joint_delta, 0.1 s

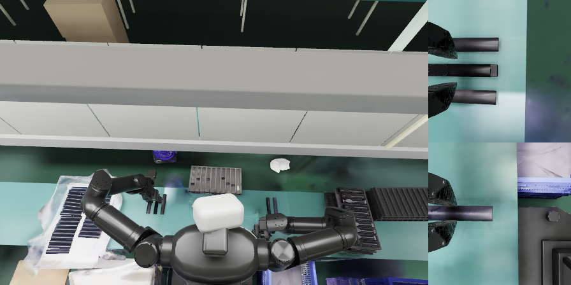R joints 91 -105 -36 -140 57 -6 58, 144 -247 44, 0 0 -100, 1 100 0, 19. L joints 66 121 23 -103 136 29 27, 320 371 38, 0 0 -100, 0 -100 0, 34. Camera -83 7 1436, 52 1 -85, 3 -100 1

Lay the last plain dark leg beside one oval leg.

R491508498491495493507488 L495497498498501505502501
